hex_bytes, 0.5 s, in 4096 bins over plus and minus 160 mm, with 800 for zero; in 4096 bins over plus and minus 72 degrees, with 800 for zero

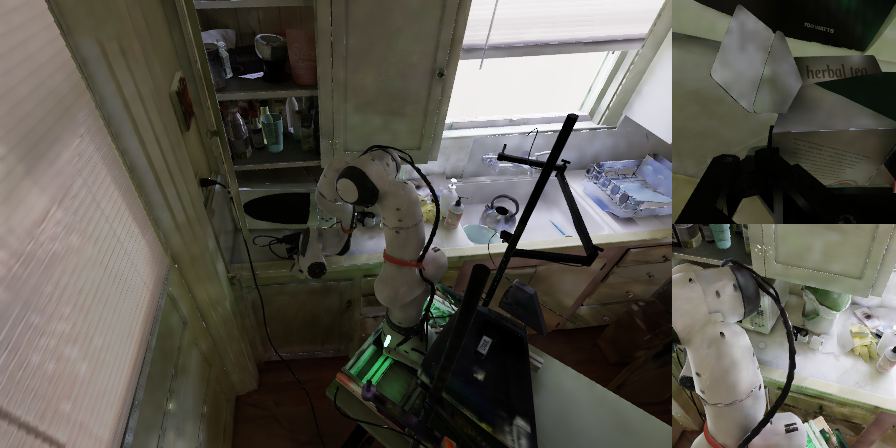R -154 1130 1072, -27 50 82, 95 -2 32, 72. Camera 1197, 0 69 73, 100 0 0

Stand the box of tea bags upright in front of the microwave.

7FA8018028038028029DE
